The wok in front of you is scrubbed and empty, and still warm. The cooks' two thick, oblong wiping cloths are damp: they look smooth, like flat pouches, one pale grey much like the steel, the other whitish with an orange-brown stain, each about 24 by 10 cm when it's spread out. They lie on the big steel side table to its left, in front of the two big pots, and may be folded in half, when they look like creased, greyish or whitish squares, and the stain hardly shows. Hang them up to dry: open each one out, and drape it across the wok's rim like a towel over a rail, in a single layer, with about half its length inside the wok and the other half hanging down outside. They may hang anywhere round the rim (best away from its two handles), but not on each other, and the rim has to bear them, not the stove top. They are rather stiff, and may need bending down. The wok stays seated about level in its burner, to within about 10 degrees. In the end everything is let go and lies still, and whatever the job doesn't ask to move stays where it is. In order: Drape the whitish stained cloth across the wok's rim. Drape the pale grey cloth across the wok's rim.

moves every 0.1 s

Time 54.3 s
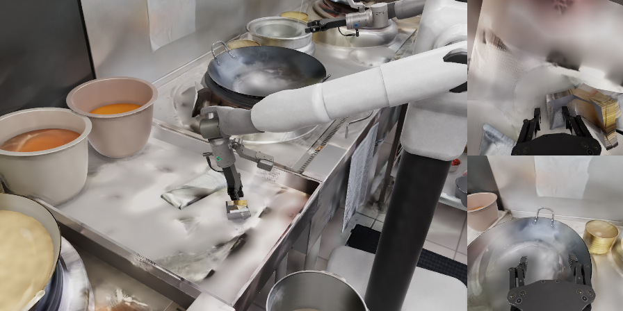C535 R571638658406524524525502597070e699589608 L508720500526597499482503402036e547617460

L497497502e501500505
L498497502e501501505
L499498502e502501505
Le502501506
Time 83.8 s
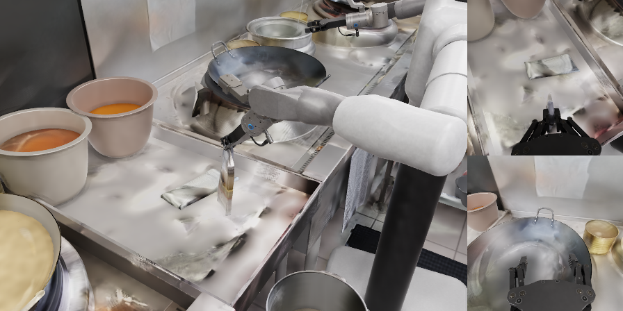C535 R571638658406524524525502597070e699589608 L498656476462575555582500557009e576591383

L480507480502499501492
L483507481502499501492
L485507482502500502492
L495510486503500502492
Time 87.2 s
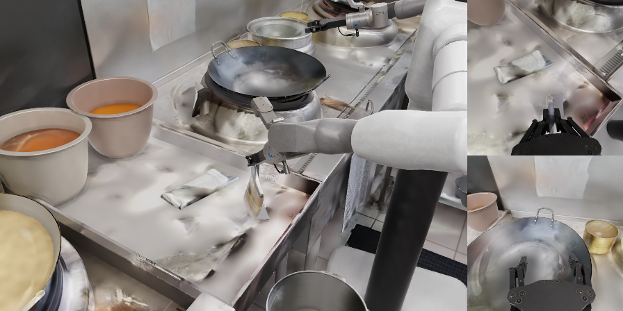C535 R571638658406524524525502597070e699589608 L516669480475569568594499535009e582589380

L493485505501493498492
L492480507501491496492
L489474508501490495492
L487471509501489494492
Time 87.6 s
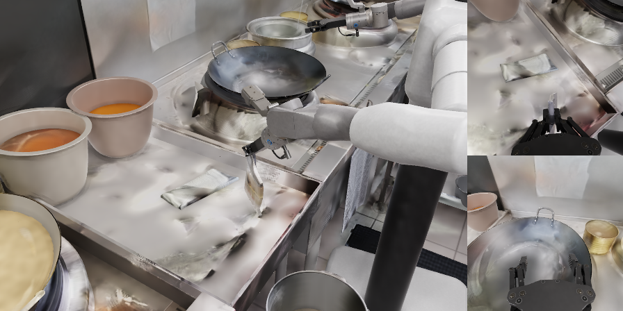C535 R571638658406524524525502597070e699589608 L513661482471571564587492549009e580589381

L487470514501490494492
L489471518502491494492
L491473527504493493492
L492476533505494492492
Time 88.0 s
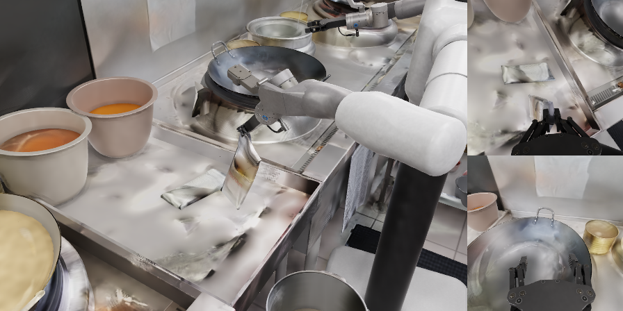C535 R571638658406524524525502597070e699589608 L510650490471572563578480559009e574592384

L494479535506496493492
L496482534506497494492
L497487528505497494492
L497487528505498494492e482513516
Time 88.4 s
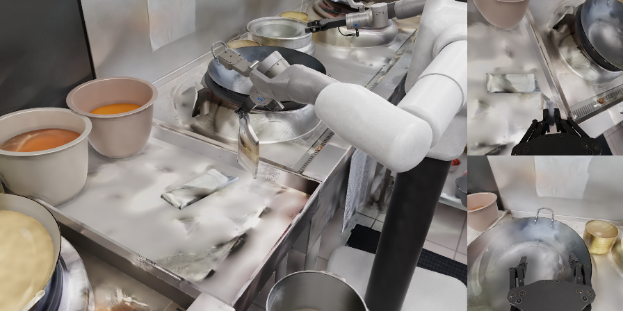C535 R571638658406524524525502597070e699589608 L509644503475569567572467561009e565595391

L496485531506497494492e482514518
L498488528506497494492
L498488528506497495492
L497485531506497494492
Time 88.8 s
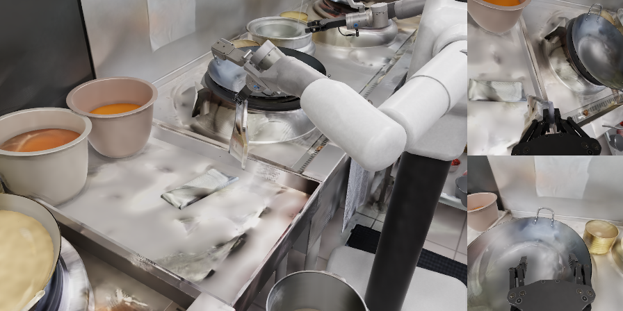C535 R571638658406524524525502597070e699589608 L508639515478566572566456561009e559599398

L499486528506498495492
L498485528506498496492
L500485531507497495492
L500485528507498496492
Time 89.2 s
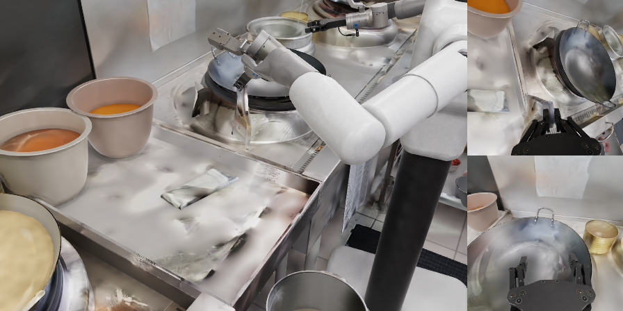C535 R571638658406524524525502597070e699589608 L508632529480560578560445558009e553601406

L502485527506498497492e491512517
L502483530507498496492e490514520
L505486528507499496492
L503487526506498497492
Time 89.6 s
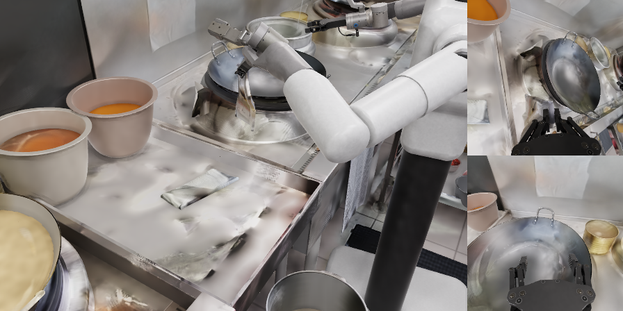C535 R571638658406524524525502597070e699589608 L509626540480553582555437555009e550605413

L504484530507498496492
L504485527506499497492
L503484527506498498492e495516522
L504483530508498497492e496520525
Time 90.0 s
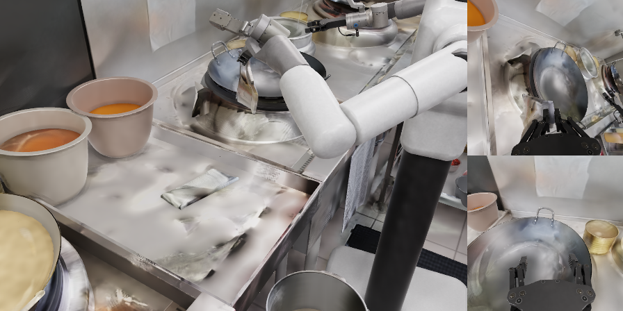C535 R571638658406524524525502597070e699589608 L511620550480547586552431550009e548608420

L506485528508499496492
L503486526507498497492
L503484530507498497492
L504486527506499498492e499516526
